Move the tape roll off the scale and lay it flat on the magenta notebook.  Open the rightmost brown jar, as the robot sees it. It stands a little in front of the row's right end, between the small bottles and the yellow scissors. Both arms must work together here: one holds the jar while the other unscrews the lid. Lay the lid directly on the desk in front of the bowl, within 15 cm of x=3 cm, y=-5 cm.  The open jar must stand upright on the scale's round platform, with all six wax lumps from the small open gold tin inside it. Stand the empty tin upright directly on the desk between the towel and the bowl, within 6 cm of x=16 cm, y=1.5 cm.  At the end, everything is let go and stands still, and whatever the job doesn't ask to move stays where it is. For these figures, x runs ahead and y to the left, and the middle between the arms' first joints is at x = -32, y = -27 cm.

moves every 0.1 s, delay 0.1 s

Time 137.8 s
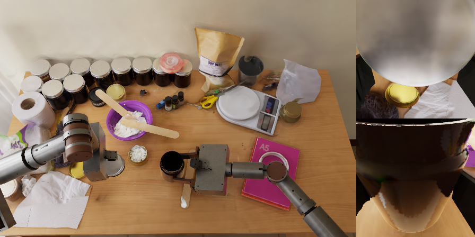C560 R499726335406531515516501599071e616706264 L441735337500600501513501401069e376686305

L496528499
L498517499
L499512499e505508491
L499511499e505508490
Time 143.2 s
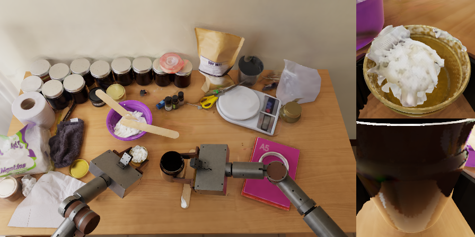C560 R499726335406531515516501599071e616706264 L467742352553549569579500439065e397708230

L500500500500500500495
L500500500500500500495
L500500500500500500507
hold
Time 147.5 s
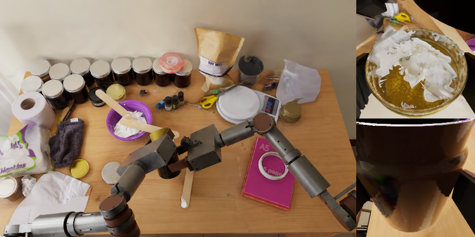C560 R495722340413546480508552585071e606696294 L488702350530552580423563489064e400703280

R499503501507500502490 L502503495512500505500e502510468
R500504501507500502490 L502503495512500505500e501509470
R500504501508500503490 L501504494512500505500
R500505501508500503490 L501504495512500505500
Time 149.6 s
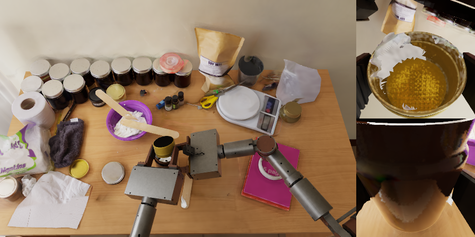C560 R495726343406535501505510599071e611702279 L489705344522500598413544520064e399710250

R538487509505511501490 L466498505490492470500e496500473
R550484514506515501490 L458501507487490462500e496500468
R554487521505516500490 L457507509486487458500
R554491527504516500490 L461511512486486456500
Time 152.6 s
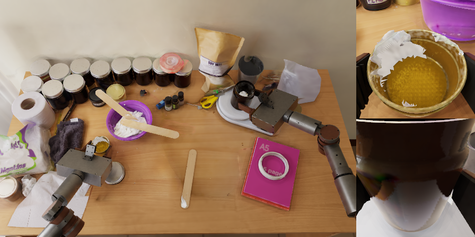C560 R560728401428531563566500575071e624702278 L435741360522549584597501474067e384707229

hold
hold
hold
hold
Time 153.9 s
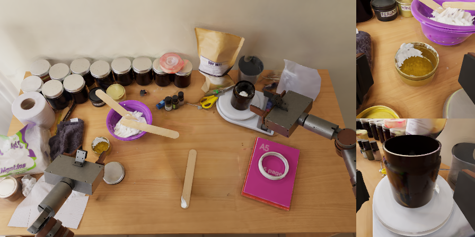C560 R569717392428530563566500575073e635702270 L432728350522549584597500475072e380705221

R515486487 Le494500504
R510492492 Le493500504
R505496496
hold
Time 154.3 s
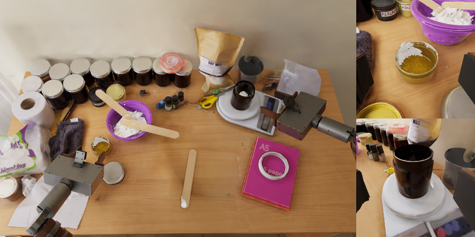C560 R574713388428530563566500575073e641701267 L432729350522550584597500475072e378704221

hold
hold
hold
hold
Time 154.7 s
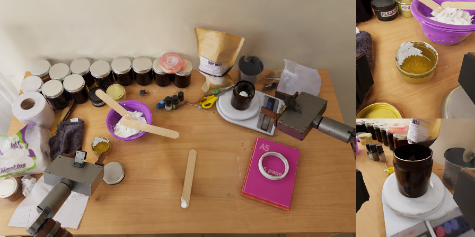C560 R574713388428530563566500575073e642701266 L432729350522550584597500475072e378704221

hold
hold
hold
hold
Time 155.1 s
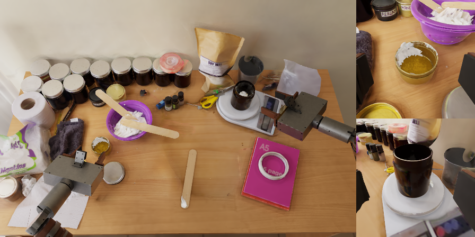C560 R574713388428530563566500575073e642701266 L432729350522550584597500475072e378704221

hold
hold
hold
hold
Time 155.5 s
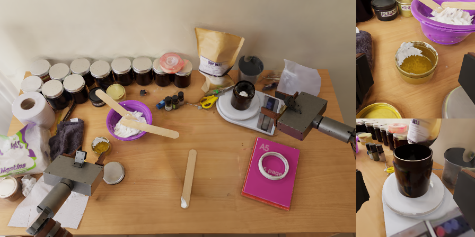C560 R574713388428530563566500575073e642701266 L432729350522550584597500475072e378704221

done
